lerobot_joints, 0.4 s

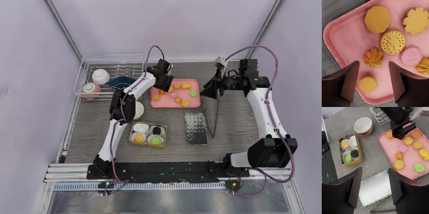R joints -2 79 78 -50 -62 -33, 306 -176 283, 33 88 -36, 88 -42 -22, 50. L joints -31 141 126 -44 -3 -5, 492 18 45, 46 -21 -86, -43 -90 -1, 58. Camera -169 15 944, 50 1 -86, -1 -100 -2
{"right_j1.pos": -2.0, "right_j2.pos": 78.8, "right_j3.pos": 78.5, "right_j4.pos": -49.6, "right_j5.pos": -61.9, "right_j6.pos": -32.8, "right_grip.pos": 56, "left_j1.pos": -31.4, "left_j2.pos": 141.0, "left_j3.pos": 125.6, "left_j4.pos": -44.3, "left_j5.pos": -3.0, "left_j6.pos": -4.9, "left_grip.pos": 65}

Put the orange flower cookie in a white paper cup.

{"right_j1.pos": -2.0, "right_j2.pos": 78.8, "right_j3.pos": 78.5, "right_j4.pos": -49.6, "right_j5.pos": -61.9, "right_j6.pos": -32.8, "right_grip.pos": 55, "left_j1.pos": -31.4, "left_j2.pos": 141.0, "left_j3.pos": 125.1, "left_j4.pos": -44.1, "left_j5.pos": -3.3, "left_j6.pos": -4.8, "left_grip.pos": 66}
